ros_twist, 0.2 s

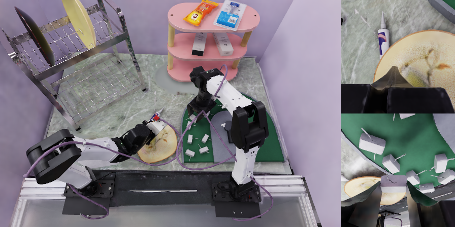R 308 -131 99, -1 0 -100, -67 -74 1, 38. L 263 62 65, 78 -44 -45, -60 -73 -33, 0. Camera -175 -9 962, 50 -1 -87, 2 -100 3

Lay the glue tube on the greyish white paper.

right_twist: {linear: {x: 0.000, y: -0.002, z: 0.000}, angular: {x: 0.00, y: 0.00, z: 0.00}}
right_gripper: {position: 0.000}
left_twist: {linear: {x: -0.002, y: -0.002, z: 0.009}, angular: {x: -0.04, y: 0.00, z: 0.08}}
left_gripper: {position: 0.000}
